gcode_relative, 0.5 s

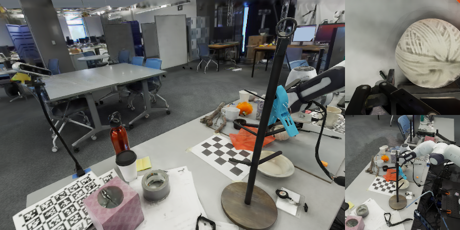R 681 -433 38, 12 -21 -97, 94 33 5, 87. Camera 445 470 541, 71 -56 -44, -64 -76 -7

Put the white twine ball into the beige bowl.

G91 G1 X-19.3 Y1.3 Z-0.5 A0.0 B0.0 C0.0 S87.2
